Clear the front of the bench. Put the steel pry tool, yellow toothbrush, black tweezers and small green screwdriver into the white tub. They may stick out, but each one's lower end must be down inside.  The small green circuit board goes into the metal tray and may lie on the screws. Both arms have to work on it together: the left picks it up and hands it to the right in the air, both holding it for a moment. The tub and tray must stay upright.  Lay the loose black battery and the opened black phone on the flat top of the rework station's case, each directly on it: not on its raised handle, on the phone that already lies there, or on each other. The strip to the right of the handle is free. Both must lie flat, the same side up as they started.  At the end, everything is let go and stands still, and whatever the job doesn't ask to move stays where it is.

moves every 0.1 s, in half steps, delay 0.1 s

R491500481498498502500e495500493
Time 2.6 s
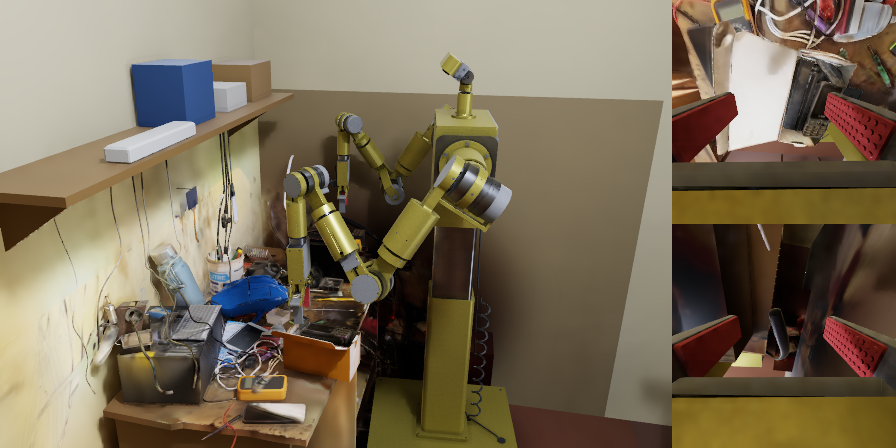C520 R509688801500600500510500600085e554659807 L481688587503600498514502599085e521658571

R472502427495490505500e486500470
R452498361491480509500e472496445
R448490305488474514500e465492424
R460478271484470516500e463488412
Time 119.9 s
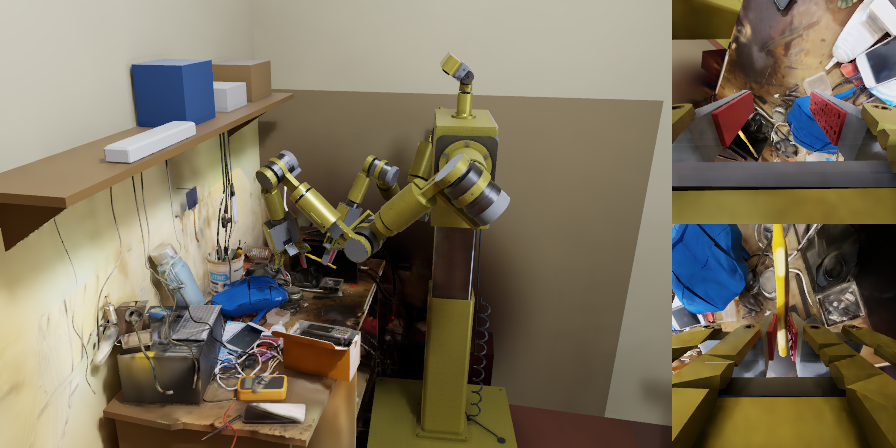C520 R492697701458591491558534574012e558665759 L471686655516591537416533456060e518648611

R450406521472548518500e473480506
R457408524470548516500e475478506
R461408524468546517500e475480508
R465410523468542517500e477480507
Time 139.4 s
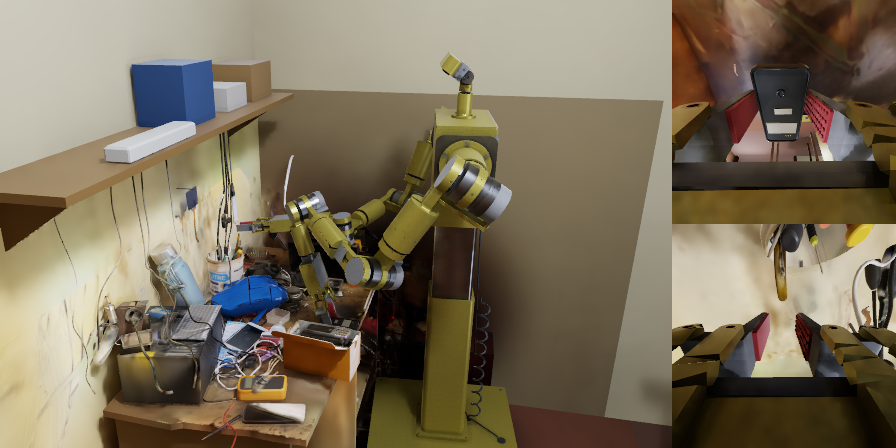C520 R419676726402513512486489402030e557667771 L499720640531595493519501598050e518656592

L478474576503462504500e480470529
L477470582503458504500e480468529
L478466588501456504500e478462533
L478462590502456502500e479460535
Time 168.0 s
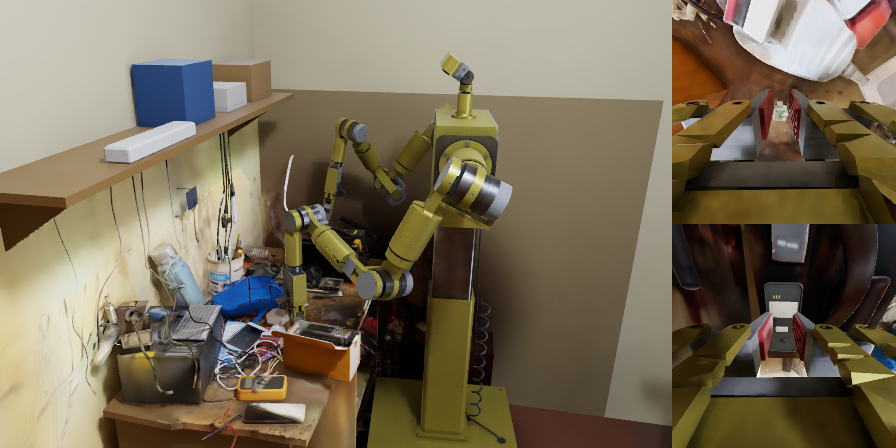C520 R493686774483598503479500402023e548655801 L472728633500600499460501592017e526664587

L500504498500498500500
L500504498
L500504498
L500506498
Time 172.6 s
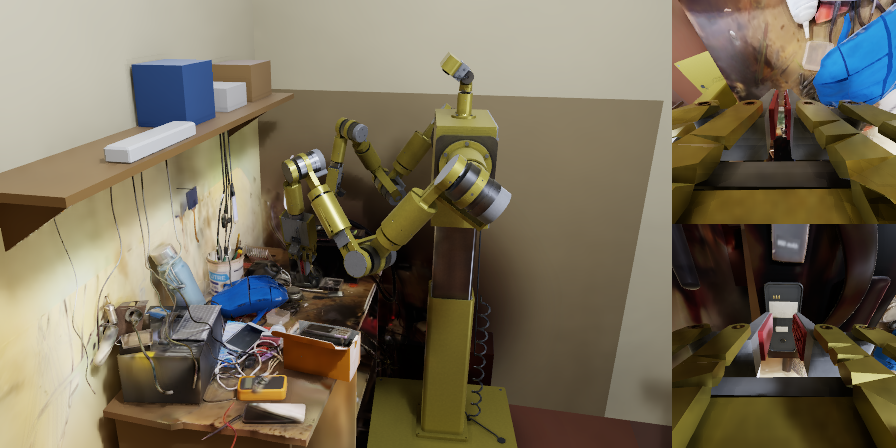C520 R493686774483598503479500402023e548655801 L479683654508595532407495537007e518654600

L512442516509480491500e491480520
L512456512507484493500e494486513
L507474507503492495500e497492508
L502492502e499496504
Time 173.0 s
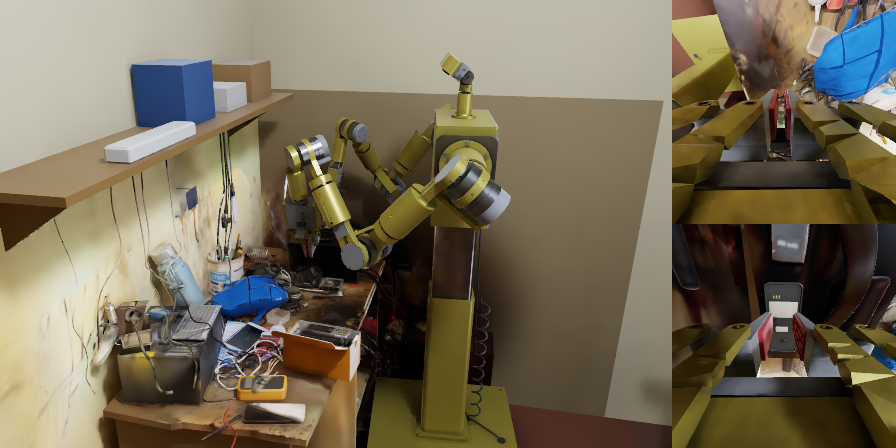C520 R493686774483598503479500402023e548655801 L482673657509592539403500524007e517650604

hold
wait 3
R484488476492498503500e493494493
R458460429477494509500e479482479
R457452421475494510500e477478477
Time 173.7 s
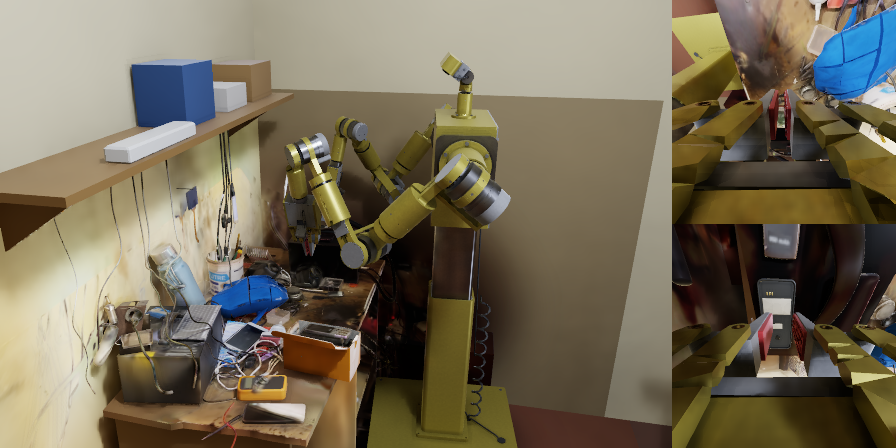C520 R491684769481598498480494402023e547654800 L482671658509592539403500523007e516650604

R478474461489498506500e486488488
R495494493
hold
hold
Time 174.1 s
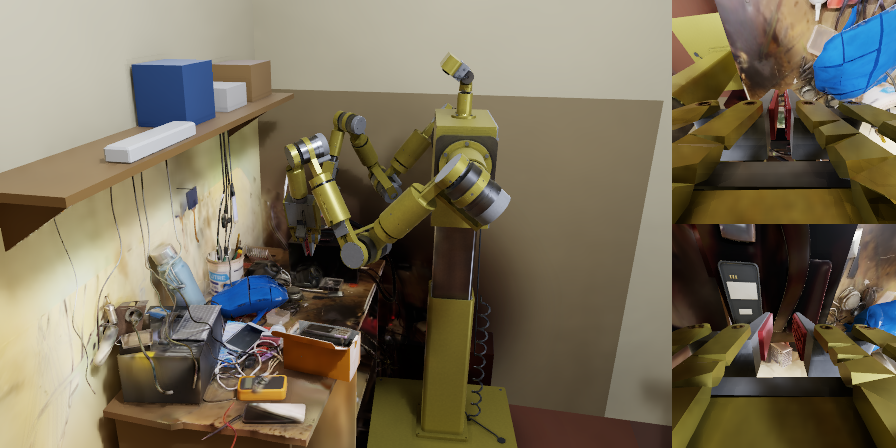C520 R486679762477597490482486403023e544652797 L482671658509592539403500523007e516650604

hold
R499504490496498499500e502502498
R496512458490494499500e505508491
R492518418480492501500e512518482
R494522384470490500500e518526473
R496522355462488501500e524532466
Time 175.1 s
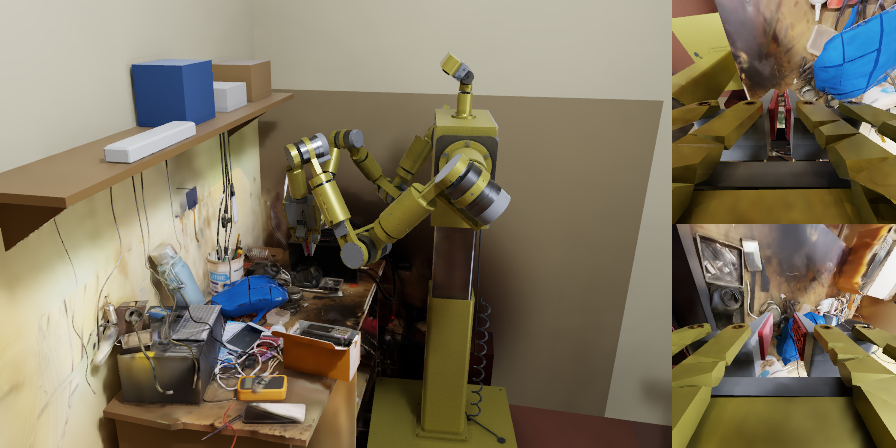C520 R484682712479581445495443418023e552662786 L482671658509592539403500523007e516650604

R509460347449500497500e536530453
R507452366451500497500e536526456
R503450393457504496500e531520463
R500456415465506495500e528516468
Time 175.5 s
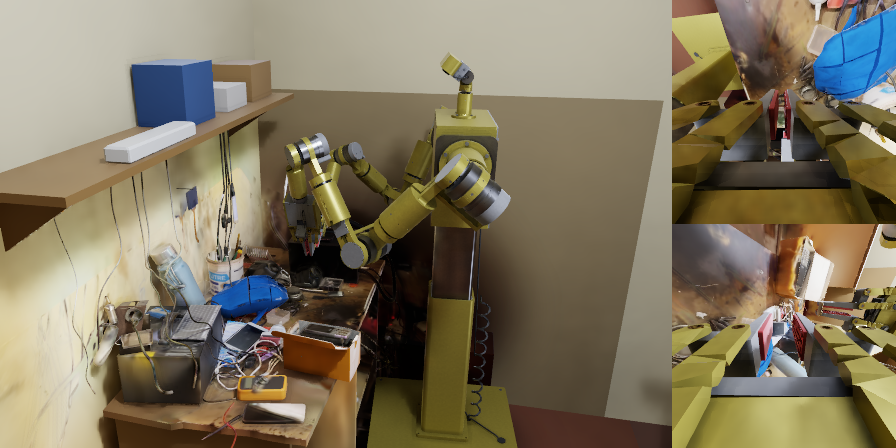C520 R485674683480557421495419442023e558668778 L482671658509592539403500523007e516650604

R498468444475504495500e519510475
R499478468486502498500e512506486
R501492490e503502495
hold
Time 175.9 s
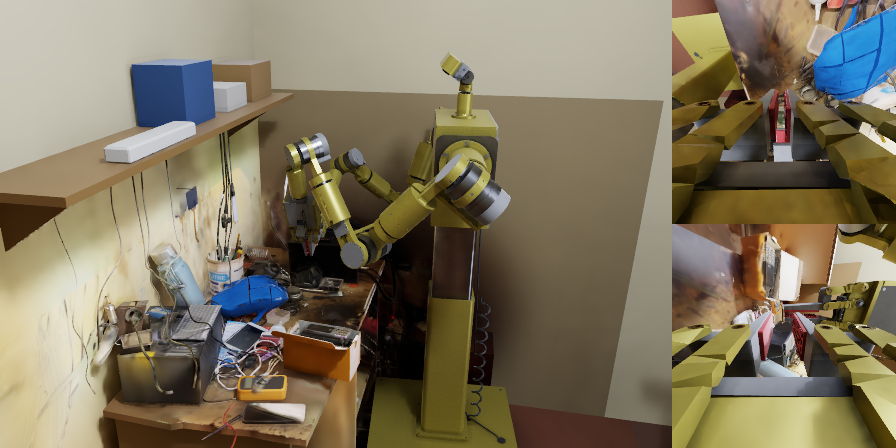C520 R484667670479541411491409460023e563670772 L482671658509592539403500523007e516650604

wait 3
R499502494
R499504490
R499504490e485494534
R497504492e479492549
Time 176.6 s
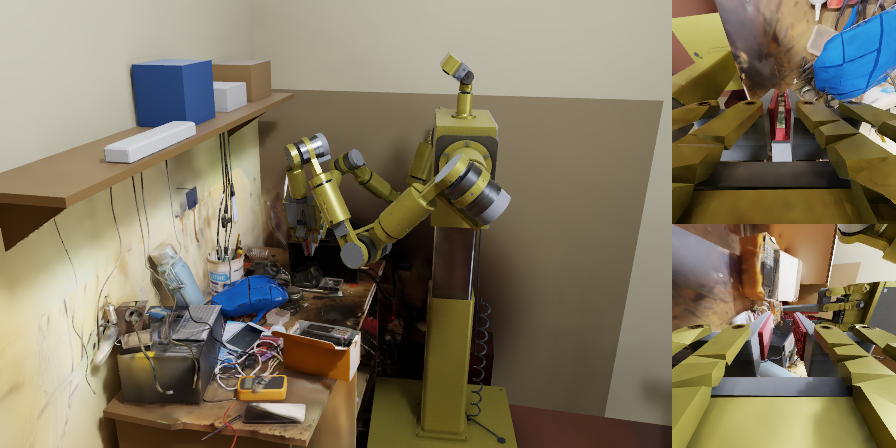C520 R484667668479540411491409461023e562670772 L482671658509592539403500523007e516650604

R497508496
R499506494
R499504494e486492530
R497502494e481488539
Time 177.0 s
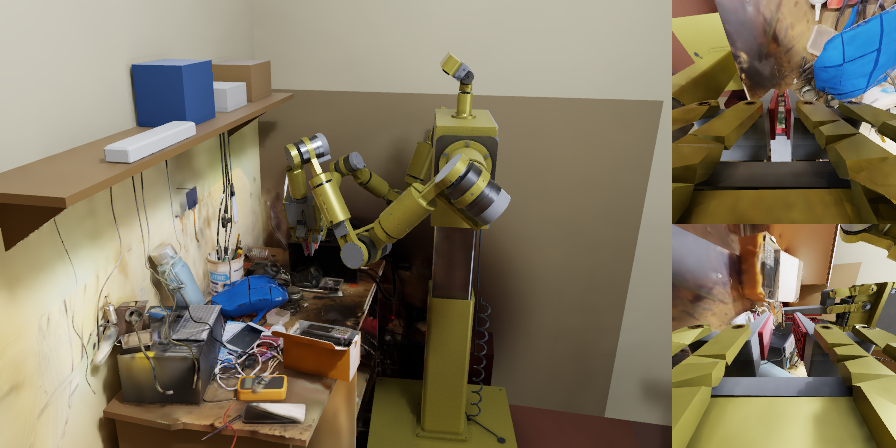C520 R484668667479541411491409460023e560669777 L482671658509592539403500523007e516650604

R497506496
R499504496
R497502496500500500495e489492520
R499502496500500500495e488490526
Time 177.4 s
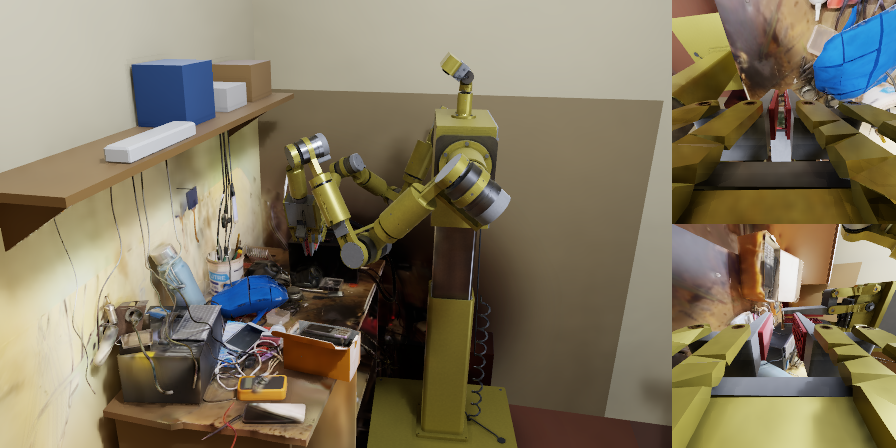C520 R484669665479541411491409460022e558668782 L482671658509592539403500523007e516650604

R498504498
R499502496
R499502496
R499502496e490492518
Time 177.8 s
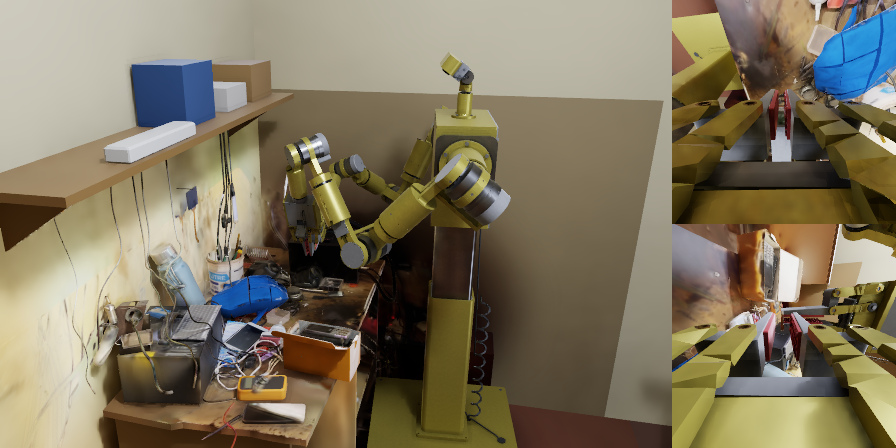C520 R484669664479541411491409460017e556666785 L482671658509592539403500523007e516650604

R499502496e489490520
hold
R498502498
R497500496
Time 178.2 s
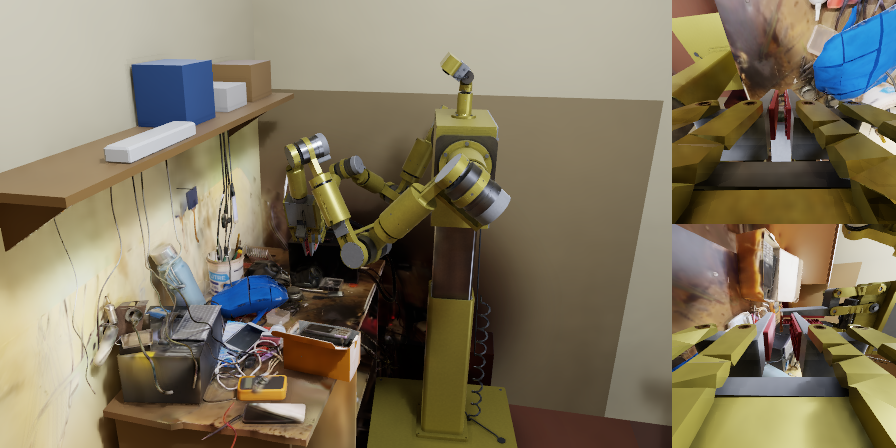C520 R483669664479541411491409460017e555665787 L482671658509592539403500523007e516650604

R499500494
R499502496e492492513
R500500498500500500495e492492515
R500502502500500500495
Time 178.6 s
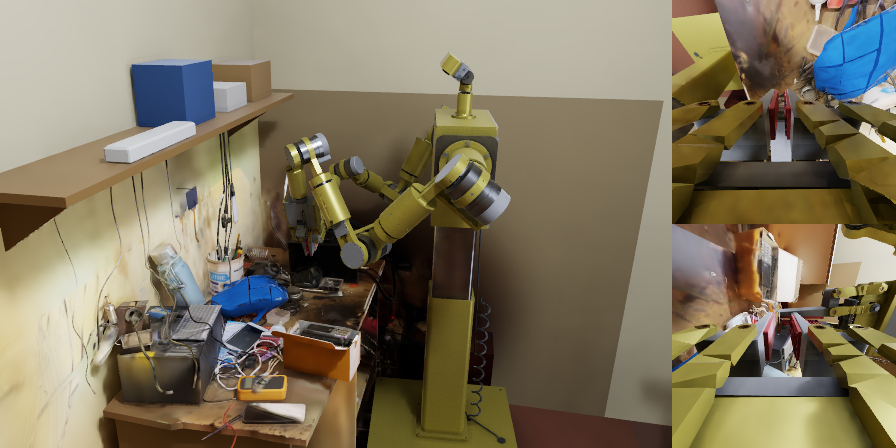C520 R483669663479541411491409461017e554664787 L482671658509592539403500523007e516650604

R500500502500500500494
hold
hold
hold
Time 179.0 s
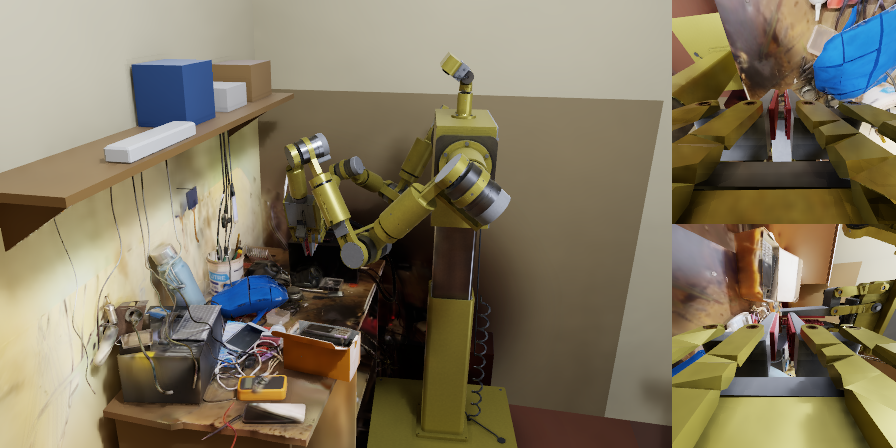C520 R483669663479541411491409460010e553664788 L482671658509592539403500523007e516650604

hold
hold
R500500500500500500495
R500502500500500500495
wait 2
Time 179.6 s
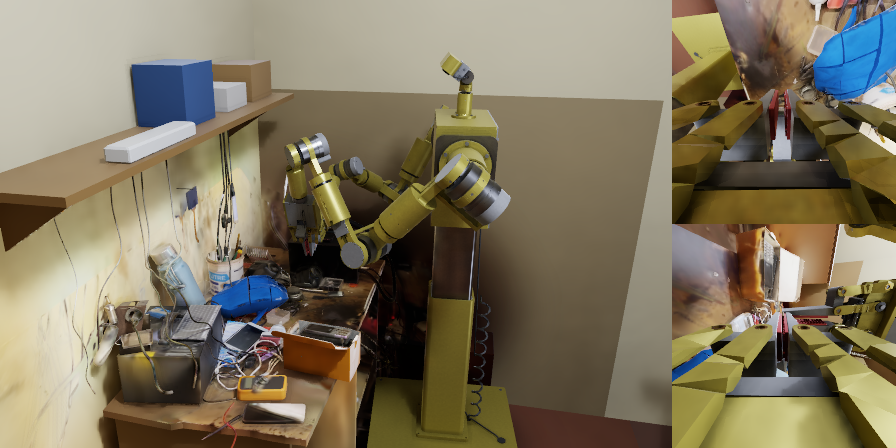C520 R483670663479541411490409460001e553664788 L482671658509592539403500523007e516650604

hold
hold
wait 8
L498500500500500500524
L500500500500500500524
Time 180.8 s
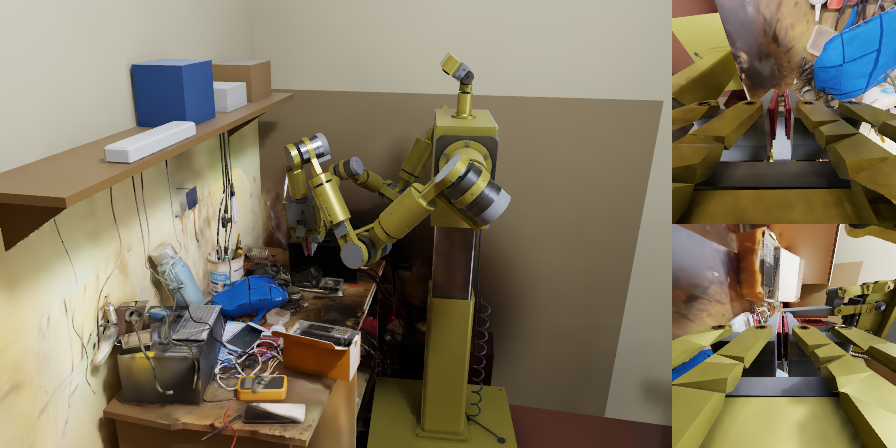C520 R483670663479541411490409460001e553664788 L482672658509592539403500523009e516650604

L500500500500500500518
hold
hold
hold
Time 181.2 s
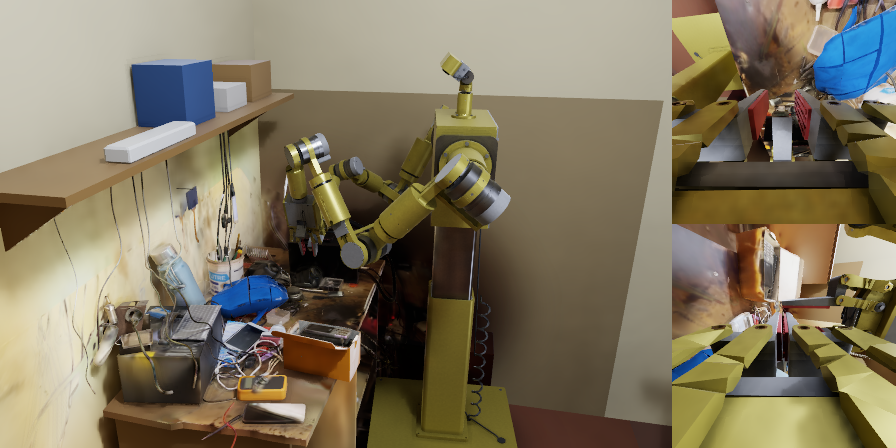C520 R483670663479541411490409460001e553664788 L482672658509592539403500523029e516650604

hold
L499492496
L499484492
L497482494e481488468
L497486494e478488457
L496490488
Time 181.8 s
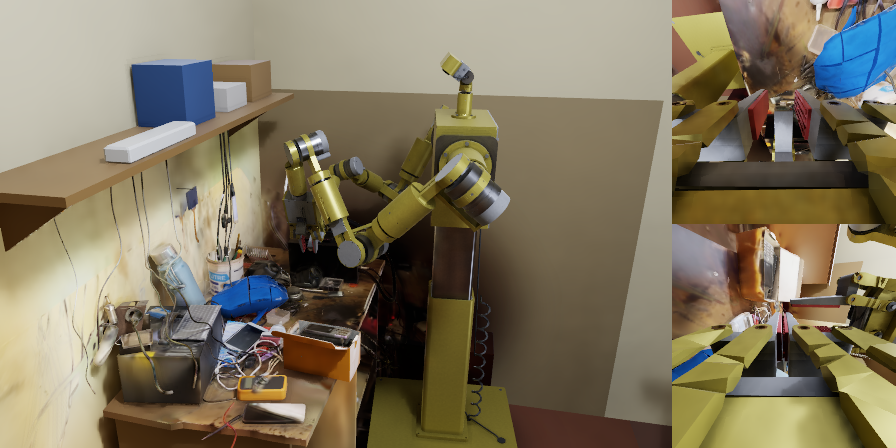C520 R483670663479541411490409460001e553664788 L482669657510591539403501523029e514647601

L497490492
R501490506 L497482494e484486476
R502482512 L497476490e481482468
R502480512 L496476486
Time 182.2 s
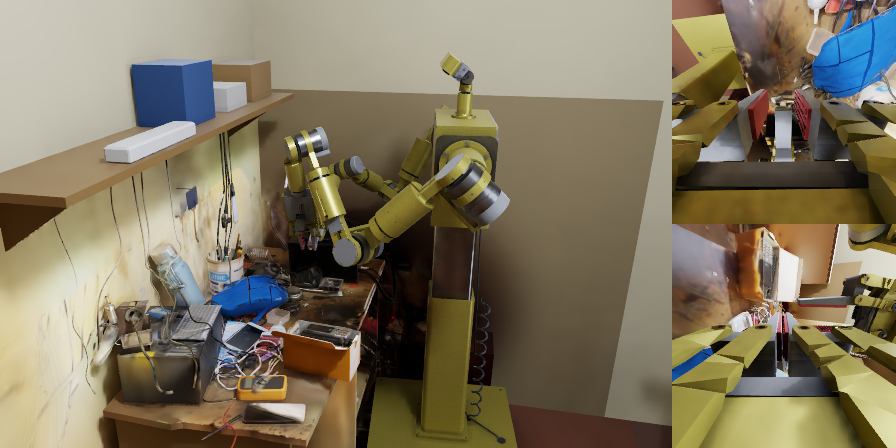C520 R483669664479541411491409460001e553664789 L482665655510591539403501523029e511645597

R502480514 L496476488
R501488508e494492515 L497486494
R498496502e495494511 L498494498e494494485
Le496498484
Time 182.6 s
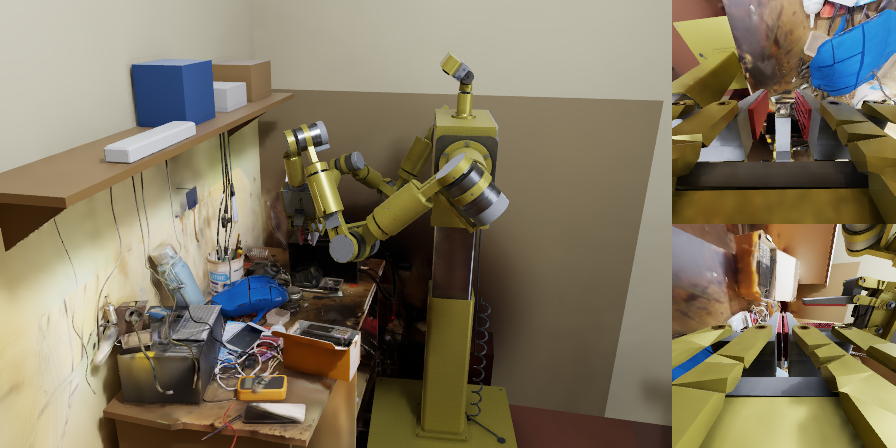C520 R483665666479541411491409460001e552662791 L481661654510592539403500523029e509642595

hold
hold
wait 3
R500504500500500498500e500500500
R500516502503502492500e498498498
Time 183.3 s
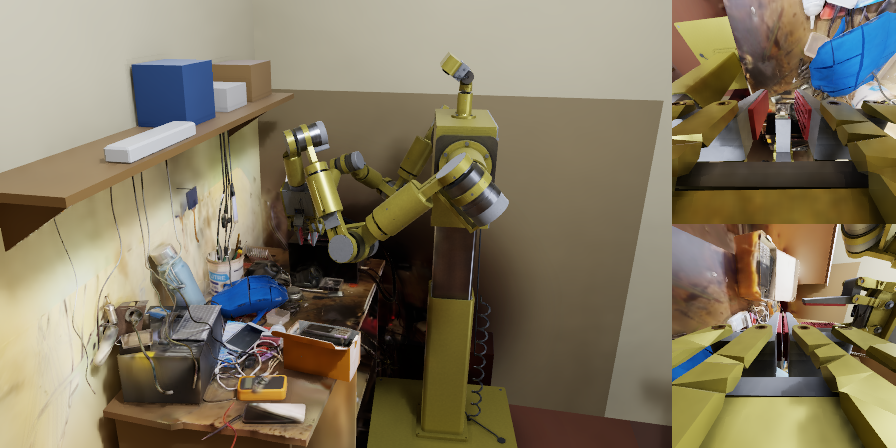C520 R483665666479541411491409460001e552662791 L481661653510592539403500523029e508642594

R501532504508504483500e493496495
R501546508511506476500e491492491
R500556512512510470500e488492490
R502564516515514466500e486490488
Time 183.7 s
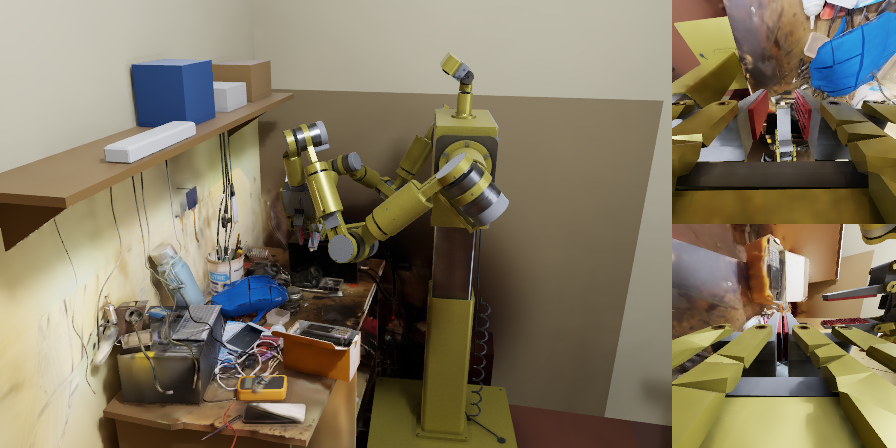C520 R484673667482549415475414456001e550661790 L481661653510592539403500523029e508642594

R505574522521516461500e484486486
R506578527522520456500e481482482
R509580535524524454500e481482482
R512578543528528454500e481482480
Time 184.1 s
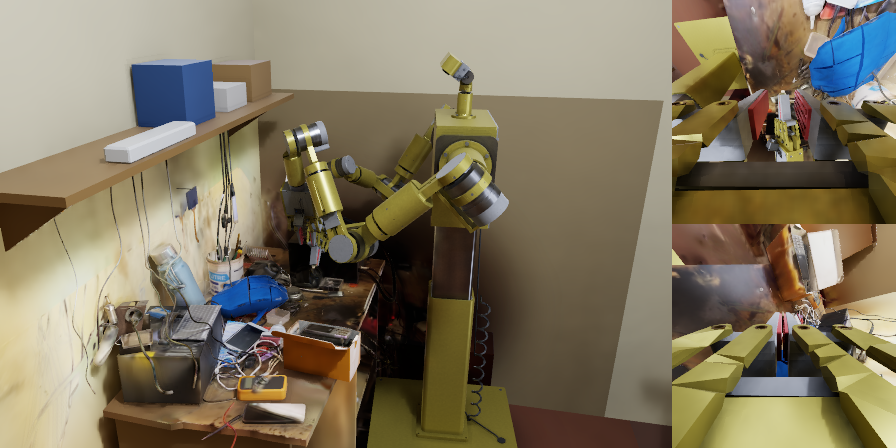C520 R485688672488564424447431450001e547658787 L481661653510592539403500523029e508642594

R514578553530530453500e481478478
R516570556530534457500e481478480
R519564562534536457500e481476478
R521556566535536459500e481474477
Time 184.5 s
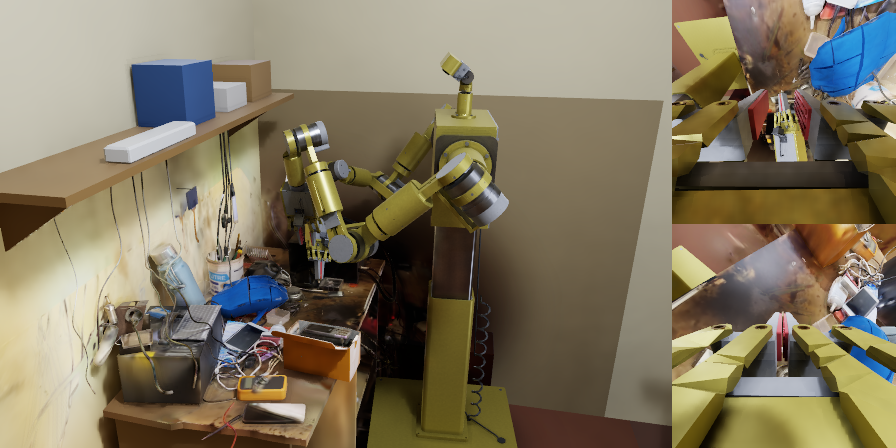C520 R488705683498581442416467456001e543654783 L481661653510592539403500523029e508642594

R522546570535538463500e483476480
R520538570536538469500e483478480
R522530570537538473500e485478482
R524520567533536475500e488480484
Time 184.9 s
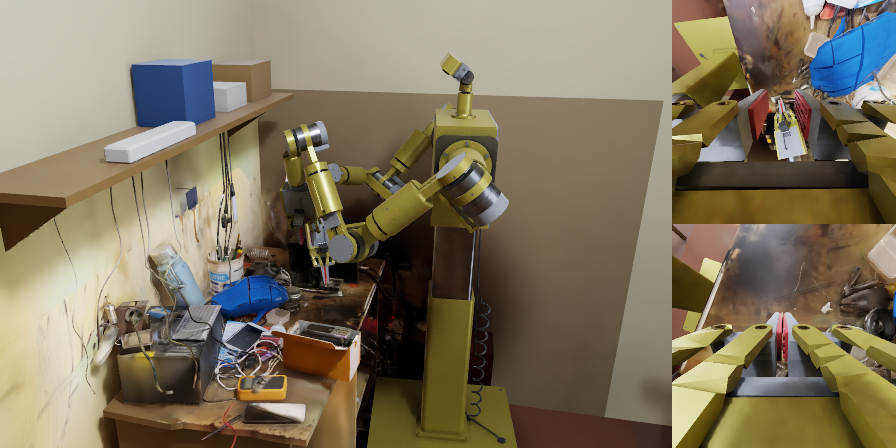C520 R494717701512594468402507484001e539648778 L481661653510592539403500523029e508642594

R519514564531534479500e488480484
R518508556530530484500e490482485
R517502546524526486500e492484485
R514500538521520489500e492488489
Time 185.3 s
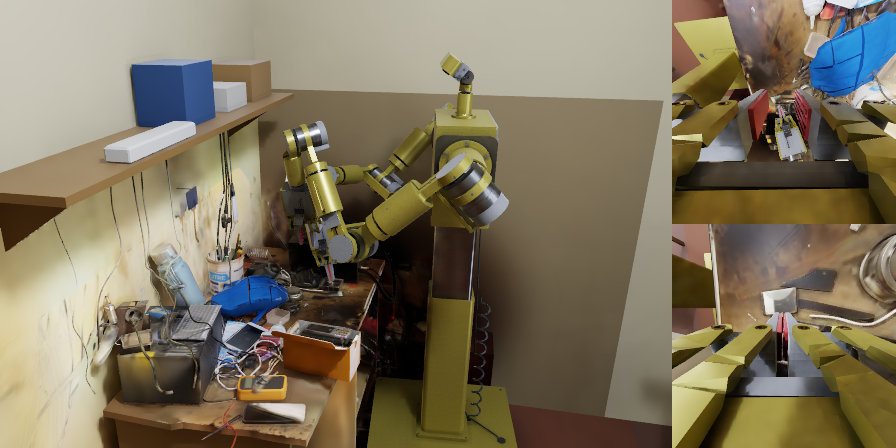C520 R499720714521597486404523513001e537644775 L481661653510592539403500523029e508642594

R508500527515514494500e495490491
R504500514508508497500e497496496
R503500506e500498500
hold
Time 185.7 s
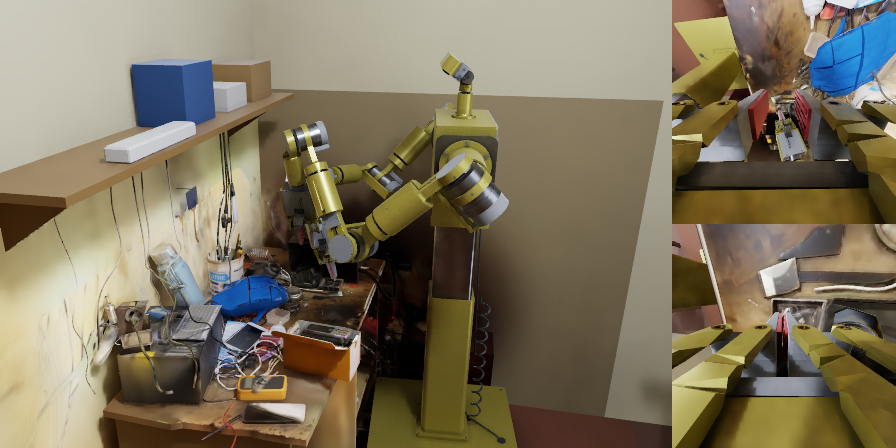C520 R500720719525597493406526523001e536643773 L481661653510592539403500523029e508642594

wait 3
R498508502
R499514506
R501516508
R501518506
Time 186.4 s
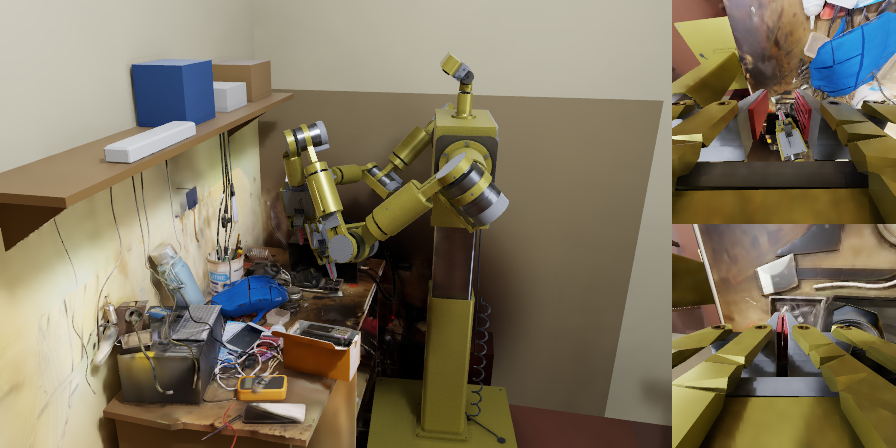C520 R500721720525597493406525524001e536643773 L481661653510592539403500523029e508642594

R501514504
R500510502e509512491
R500508500e508512489
R502508498
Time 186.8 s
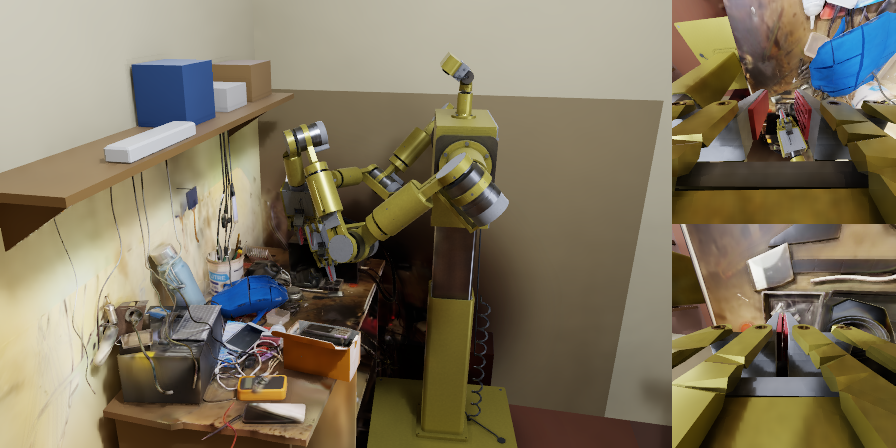C520 R500724721524597493406525524001e537645773 L481661653510592539403500523029e508642594

R502504500500500500514
R500500500500500500514
R498496500500500500511
R498494500
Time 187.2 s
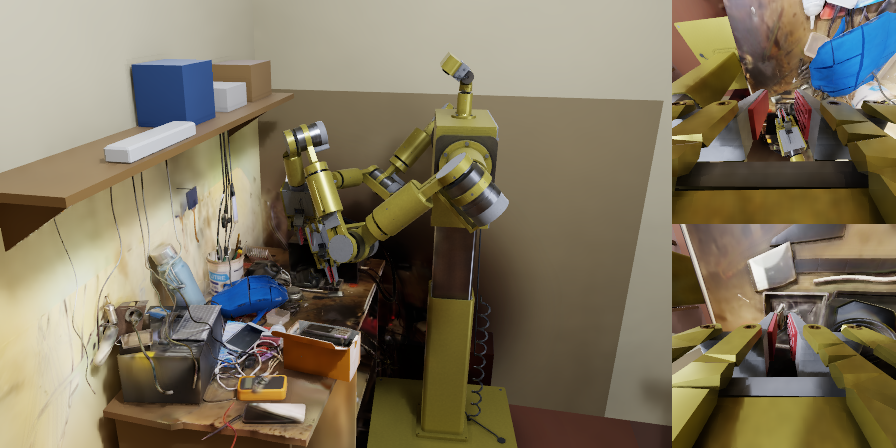C520 R500725721525597493406525524013e537645773 L481661653510592539403500523029e508642594

R496484501
R494476501
R494478501
R498476498500500500512
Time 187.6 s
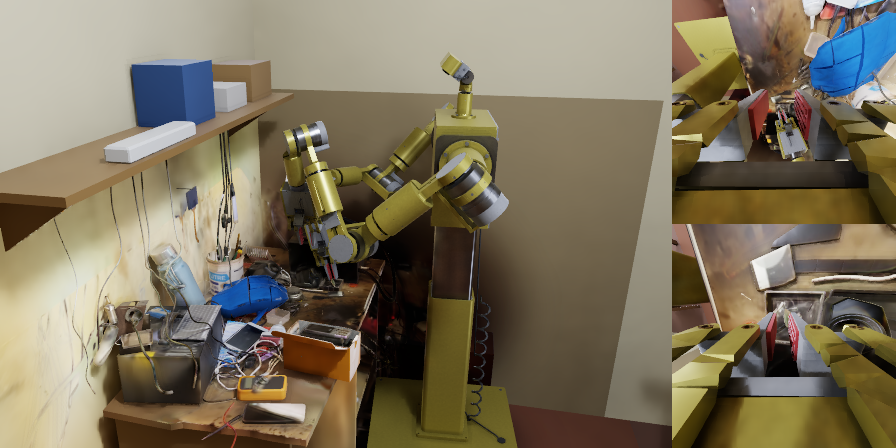C520 R500722721525597494406526524014e537644773 L481661653510592539403500523029e508642594

R497472494500500500512
R497472494500500500509
R497472494
R497482494
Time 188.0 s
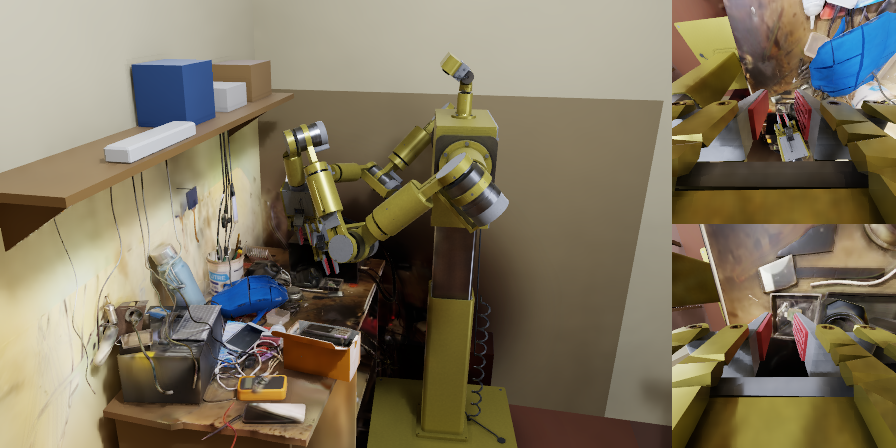C520 R499716721525597494407526524025e535642772 L481661653510592539403500523029e508642594

R500494498
hold
hold
hold
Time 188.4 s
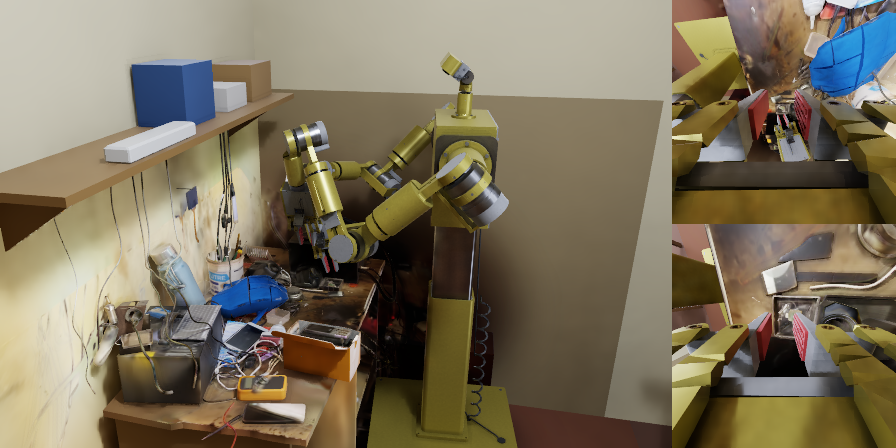C520 R499715720525597494406526524025e535640771 L481661653510592539403500523029e508642594

hold
R500468498e494490501
R500410498e484468500
R498404500e484466500
R496452501e492484501
R498490498
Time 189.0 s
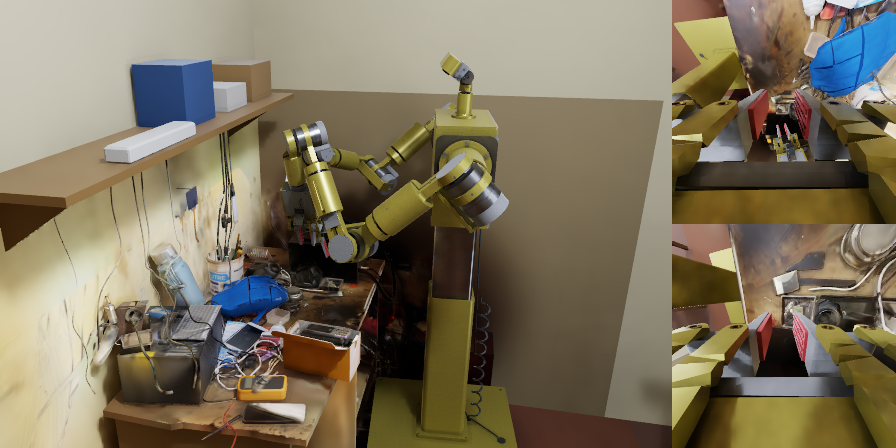C520 R499699720524597494406525524025e532635771 L481661653510592539403500523029e508642594

hold
hold
hold
hold
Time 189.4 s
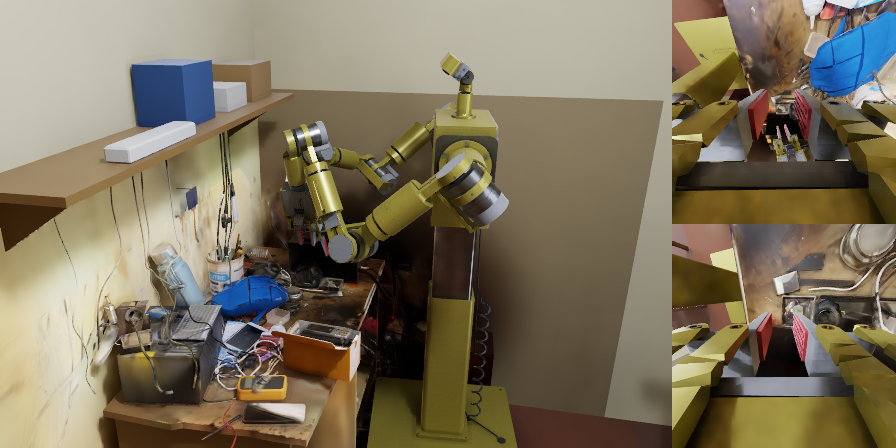C520 R499699720524597494406525524025e532635771 L481661653510592539403500523029e508641594

hold
hold
hold
hold
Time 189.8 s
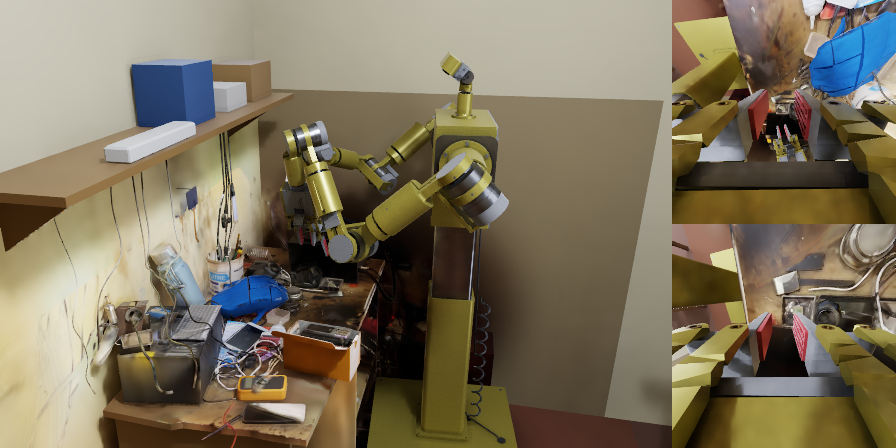C520 R499699720524597494406525524025e532635771 L481661653510592539403500523029e508641594

hold
hold
hold
hold
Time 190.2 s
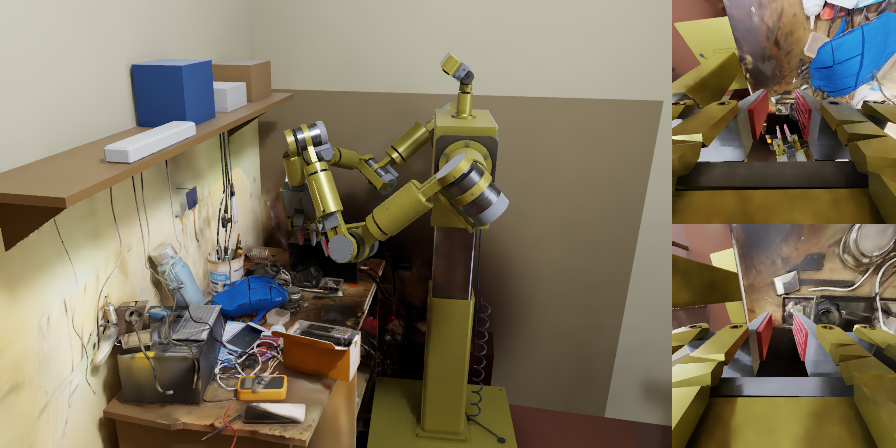C520 R499699720524597494406525524025e532635771 L481661653510592539403500523029e508641594

done
